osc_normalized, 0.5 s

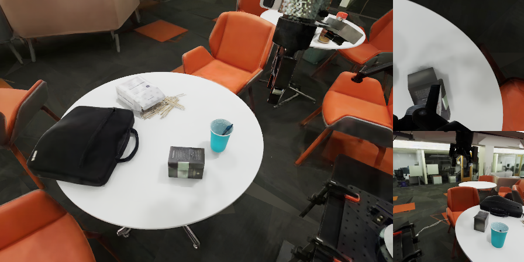R 456 -11 422, -4 23 -97, -26 94 23, 88. Camera 396 462 739, 32 -62 -71, -85 -52 7

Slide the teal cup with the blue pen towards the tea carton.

[0.172, -0.179, -0.211, -0.002, 0.010, 0.073, -1.00]
